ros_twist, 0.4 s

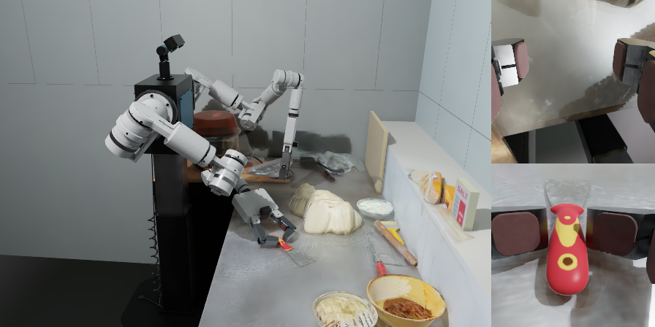R 518 -322 13, 58 -71 -41, -78 -63 0, 4. L 500 142 113, -13 -21 -97, -10 -97 22, 101. Camera 520 -1774 871, -10 93 -34, 99 10 0

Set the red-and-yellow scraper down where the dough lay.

right_twist: {linear: {x: 0.001, y: -0.003, z: 0.050}, angular: {x: 0.00, y: 0.00, z: 0.01}}
right_gripper: {position: 0.000}
left_twist: {linear: {x: 0.000, y: 0.000, z: 0.000}, angular: {x: 0.00, y: 0.00, z: 0.00}}
left_gripper: {position: 0.101}
